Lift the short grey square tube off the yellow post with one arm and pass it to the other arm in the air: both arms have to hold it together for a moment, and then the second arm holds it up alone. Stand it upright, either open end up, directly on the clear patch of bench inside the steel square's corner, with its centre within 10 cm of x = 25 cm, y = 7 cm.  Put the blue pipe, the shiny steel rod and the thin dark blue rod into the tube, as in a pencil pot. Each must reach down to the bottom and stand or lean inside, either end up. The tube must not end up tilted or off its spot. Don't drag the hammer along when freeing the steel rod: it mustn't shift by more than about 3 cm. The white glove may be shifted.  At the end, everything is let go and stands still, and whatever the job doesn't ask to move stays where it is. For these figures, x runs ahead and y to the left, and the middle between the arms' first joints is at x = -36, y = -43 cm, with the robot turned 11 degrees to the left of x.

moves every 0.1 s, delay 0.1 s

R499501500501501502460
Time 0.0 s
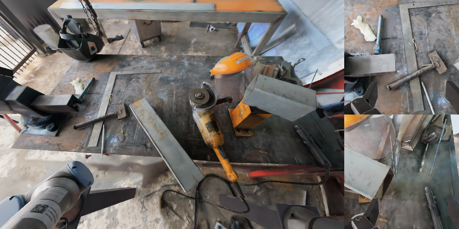C560 R643560302501587550600502494087 L367560323503587549600500493088

R499503500502503504460
R497507500505506511460
R496510501507509515463
R494514501510513523478
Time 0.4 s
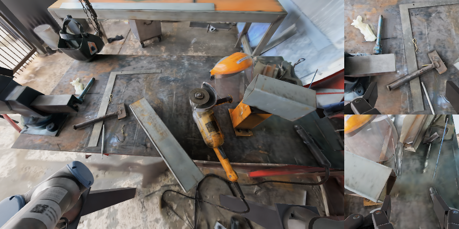C560 R642562303497585553599510490052 L367560323503587549600500493088

R493517501511515526489
R493520501512515531500
R492520501513514532500
R492521501513513533500
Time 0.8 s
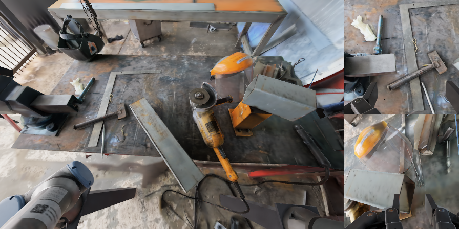C560 R639568303480572566586545477035 L367560323503587549600500493088

R491522501513512533500
R492522501512509532500
R492522501511506530500
R493520500510503526500
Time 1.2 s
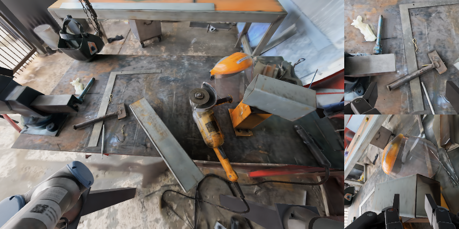C560 R636575304465548580557579477035 L367560323503587549600500493088

R493519500509502524500
R494517500508500521500
R494517501507499519500
R494517501506498517500
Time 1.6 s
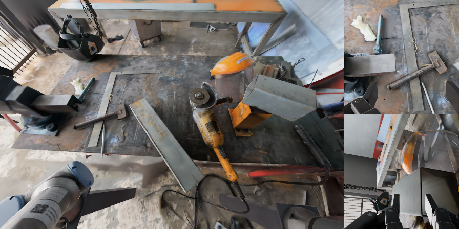C560 R634582304456526586531594487035 L367560323503587549600500493088

R494518500506498517500
R494518500506496517500
R494518500506495516500
R495514500505496512500
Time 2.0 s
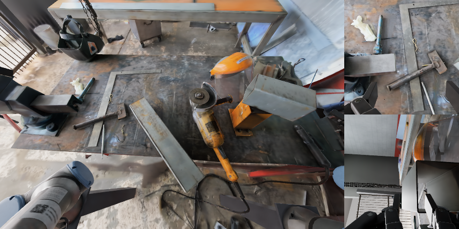C560 R631588304448509585510599496035 L367560323503587549600500493088

R496510500503497508500
R499505500501499504500
R500502501
hold
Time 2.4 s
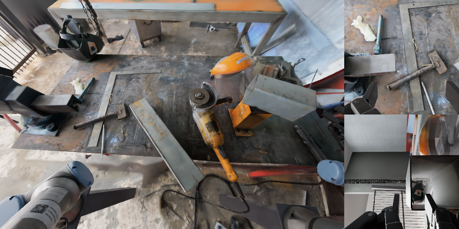C560 R630591304445500584500600500035 L367560323503587549600500493088

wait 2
R496501505
R492502511
R485503520
R482503526
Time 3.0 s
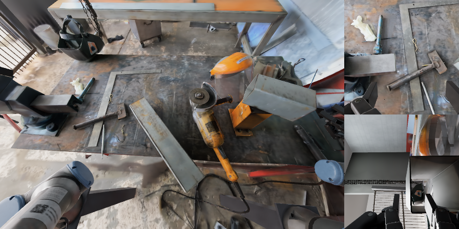C560 R629592306445500584500600500035 L367560323503587549600500493088

R480502529
R480501529
R484500524
R487500519
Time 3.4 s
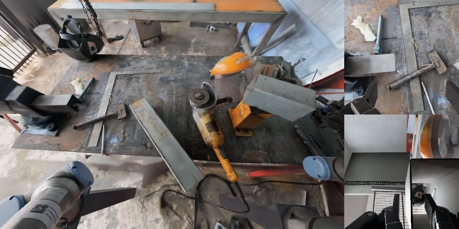C560 R622592317445500584500600500035 L367560323503587549600500493088

R494500510
R497501504
hold
hold
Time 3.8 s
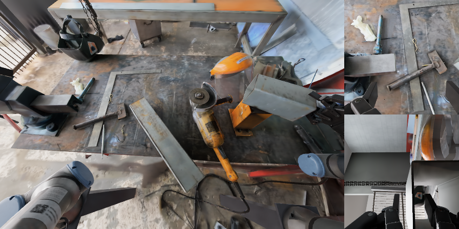C560 R619592320445500584500600500035 L367560323503587549600500493088

hold
R500500500500500500464
R500500500500500500464
R500500500500500500464
R500500500500500500479
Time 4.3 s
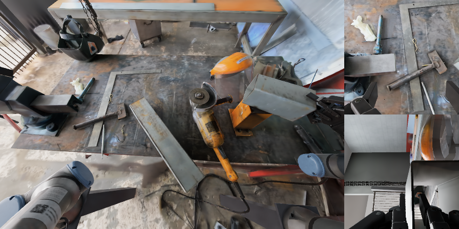C560 R619592320445500584500600500013 L367560323503587549600500493088

R500500500500500500494
R500500500500500500495
R500500500500500500495
R500494500 L504500501499501499460
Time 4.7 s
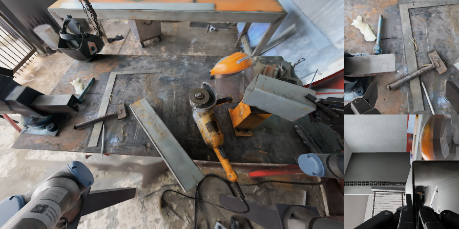C560 R619592320445500584500600500005 L367560323503587549600500493088

R500488500 L508499501498501498460
R499472500 L518498504496503495460
R499460500 L526496505495505492462
R488454499502501501495 L539495508492508488477
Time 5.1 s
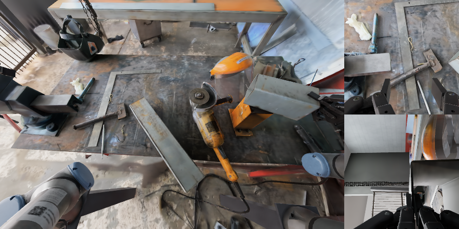C560 R619587320445501584500600499005 L371560323508589546599496491052

R478458499 L547494509490509486487
R455468498503501503495 L558493511487511483500
R443474498503501504495 L564492512486512481500
R428481497504500505495 L570491513485513479500
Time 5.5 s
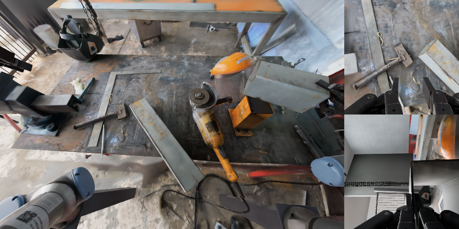C560 R609574320447499585498600500005 L389557327529590531595476481034

R427480497504501505495 L571491514485513479500
R423481497504501505495 L572490514484513479500
R424480497504502506495 L572490514484514479500
R424480498504502506495 L572490513484514479500
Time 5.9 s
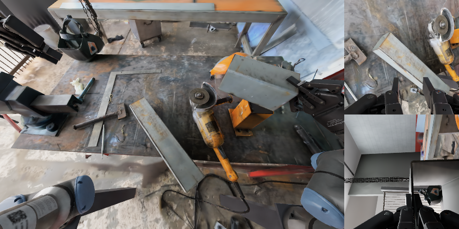C560 R582569320448493585493600504005 L415554332556583506581447474034

R424481498504501506495 L572490513485514479500
R424481498504501506495 L571490513484513479500
R424482498504501506495 L571490514484513479500
R425482497503501506495 L569490514485513479500
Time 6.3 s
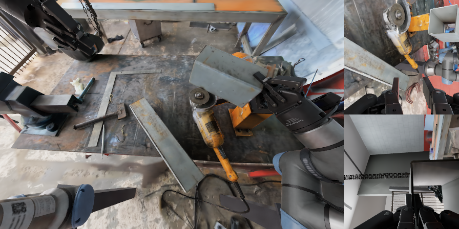C560 R553563319450486585487599508005 L442550336575563480558423475034

R427483497503501505495 L568490514486513479500
R438485498502501505495 L561491512487512481500
R448487499502501504495 L556492511488511483500
R467490499502501503495 L544494509490508487500
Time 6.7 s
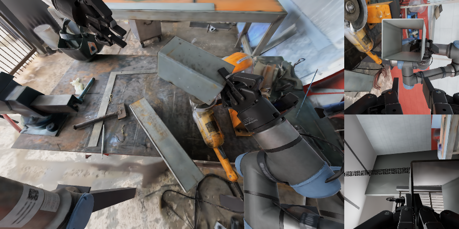C560 R528558319452481586482598512005 L465547341583537458533407483034

R477493499 L536495508492507489500
R491496500 L523497505495504493500
R496497500 L516498503497503496500
R501497499 L507499501
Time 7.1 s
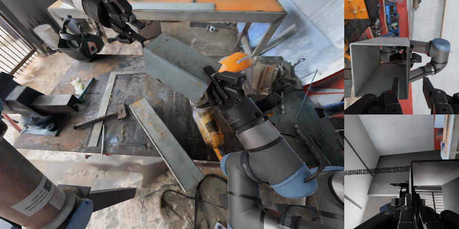C560 R520556319453479586481597513005 L477545343583522449520403490034

R501497499 L503500501
R501497499
R501497500
R501497500
R501498500
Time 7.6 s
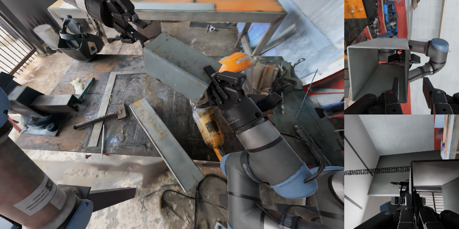C560 R520556318453479586480597513005 L479545343583521448519402491034

hold
hold
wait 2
L504501497
L508502494500500499500
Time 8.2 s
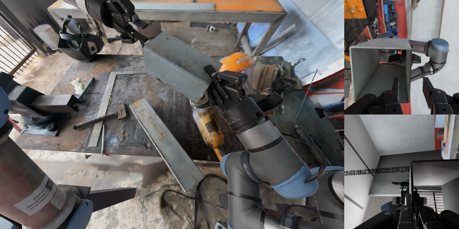C560 R520555318453479586480597513005 L479545344583521448519402491034

L517504488501500499500
L522504485502500498500
L525505482
L525505482502501499500
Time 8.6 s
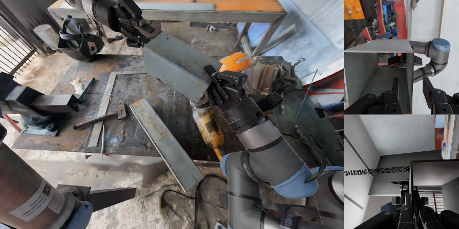C560 R520555318453479586480597513005 L485547340583521448518402489034

L520504485
L515502489
L507500494
L503500497
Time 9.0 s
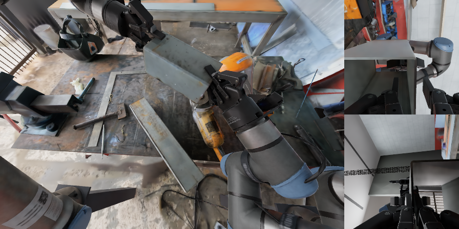C560 R520555318453479586480597513005 L492548335583521448517402488034

hold
hold
L500499499500500499466
L500499499500500499466
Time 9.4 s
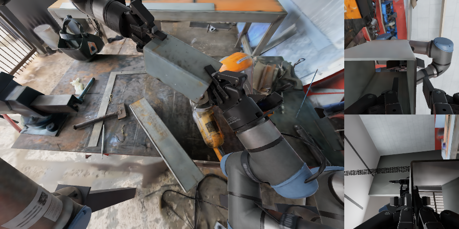C560 R520555318453479586480597513005 L492548335583521448517402488034

L500499499500500499466
L500500500500500500481
L500500500500500500495
L500500500500500500495
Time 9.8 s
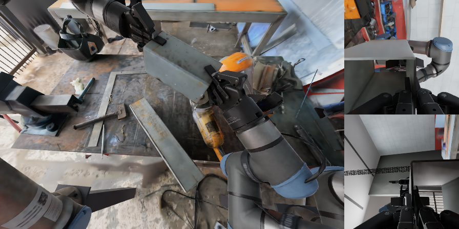C560 R520555318453478586480597513005 L492548335583520448516402488005

R499500500500500501525 L500500500500500500495
R500500500500500501525
R500500500500500501525
R499502500500500499515
